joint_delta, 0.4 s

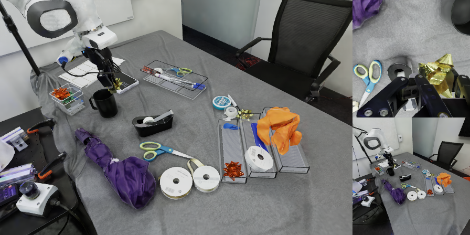R joints 7 -5 -13 -150 -8 150 29, 447 -53 184, 7 -5 -100, 51 86 0, 33. Camera 285 -726 614, 39 63 -68, 82 -57 -6

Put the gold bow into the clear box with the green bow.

R513438545445474499595467
